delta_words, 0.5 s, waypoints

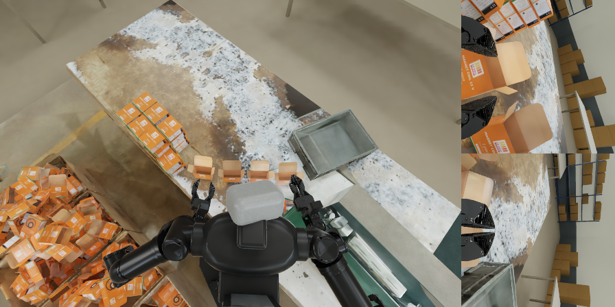R 294 1062 302, -21 20 96, 98 0 22, 3. L -148 1180 312, 13 23 96, 93 32 -20, 59. Camera 1334, -1 93 37, 100 1 0

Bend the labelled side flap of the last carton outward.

done
